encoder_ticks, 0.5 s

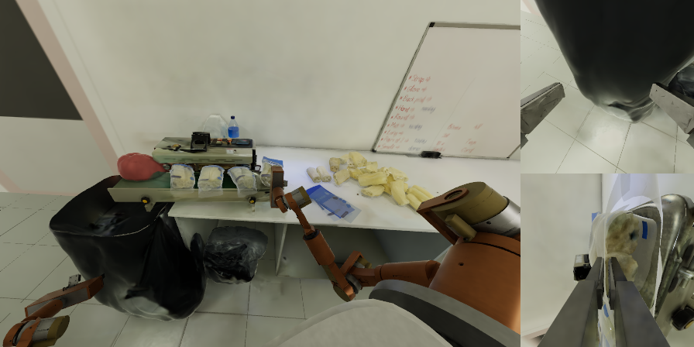R joints 124 -94 -91 -110 -35 77 123, 673 -358 212, 87 -37 -32, -30 13 -95, 3. L joints 72 97 -94 -82 9 44 -16, 666 468 -84, 76 0 -65, 0 -100 0, 84. Base. Head -23 34. Camera 109 -23 691, 74 -35 -57, -40 -92 3
3458,978,1012,799,1648,2919,3447,3,2864,3155,975,1114,2154,2549,1861,84,0,0,2048,1782,2439

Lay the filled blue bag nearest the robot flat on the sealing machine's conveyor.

3449,970,1006,784,1638,2929,3449,58,2864,3155,975,1114,2154,2549,1861,84,0,0,2048,1783,2439
